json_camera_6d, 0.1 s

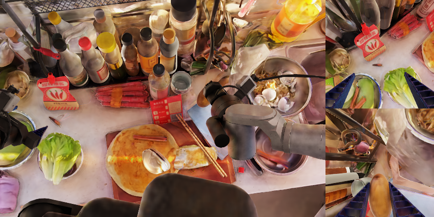R 157 -57 1034, -4 -43 90, 64 68 36, 40. L -365 25 914, 31 -28 91, 84 52 -13, 103. Camera 1096, 0 -22 -98
{"right": {"position": [0.157, -0.057, 1.034], "rotation": [0.771, -0.587, -0.247, 0.635, 0.683, 0.360], "gripper": 0.040}, "left": {"position": [-0.365, 0.025, 0.914], "rotation": [0.441, -0.805, -0.396, 0.843, 0.524, -0.126], "gripper": 0.103}}

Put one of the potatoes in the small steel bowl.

{"right": {"position": [0.173, -0.043, 1.030], "rotation": [0.761, -0.600, -0.246, 0.647, 0.683, 0.338], "gripper": 0.000}, "left": {"position": [-0.365, 0.025, 0.914], "rotation": [0.441, -0.805, -0.396, 0.843, 0.524, -0.126], "gripper": 0.103}}
